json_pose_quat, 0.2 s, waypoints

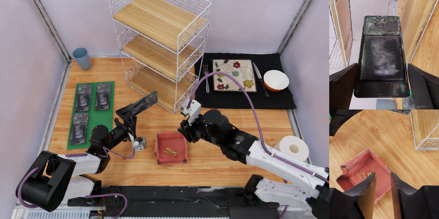R 219 -39 193, 56 70 -44, 78 -63 0, 23. L 303 154 149, 71 -69 -10, -17 -3 -98, 75. Camera -162 5 971, 51 2 -86, 1 -100 -2
{"right": {"position": [0.219, -0.039, 0.193], "rotation": [0.229, -0.765, -0.366, -0.479], "gripper": 0.023}, "left": {"position": [0.303, 0.154, 0.149], "rotation": [0.217, -0.337, 0.660, -0.635], "gripper": 0.075}}

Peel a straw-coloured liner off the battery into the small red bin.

{"right": {"position": [0.252, 0.003, 0.229], "rotation": [0.223, -0.750, -0.336, -0.524]}, "left": {"position": [0.286, 0.145, 0.181], "rotation": [0.365, -0.147, 0.703, -0.593], "gripper": 0.035}}
